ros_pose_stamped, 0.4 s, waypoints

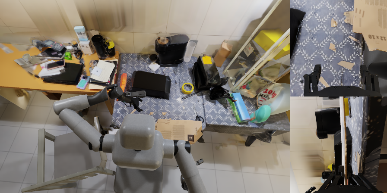R 111 -337 81, 100 0 -2, -2 1 -100, 6. L 327 12 248, 7 -62 -79, -99 -10 -1, 72. Camera -170 -33 1336, 47 2 -88, 6 -100 1
right_pose: {position: {x: 0.1110, y: -0.3371, z: 0.0811}, orientation: {x: -0.503, y: 0.507, z: -0.492, w: 0.498}}
right_gripper: {position: 0.0061}
left_pose: {position: {x: 0.3269, y: 0.0115, z: 0.2484}, orientation: {x: 0.701, y: -0.633, z: 0.245, w: 0.217}}
left_gripper: {position: 0.0724}

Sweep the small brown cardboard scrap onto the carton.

right_pose: {position: {x: 0.0518, y: -0.3478, z: 0.0657}, orientation: {x: -0.505, y: 0.510, z: -0.491, w: 0.494}}
right_gripper: {position: 0.0000}
left_pose: {position: {x: 0.3015, y: -0.0357, z: 0.2218}, orientation: {x: 0.646, y: -0.691, z: 0.221, w: 0.237}}
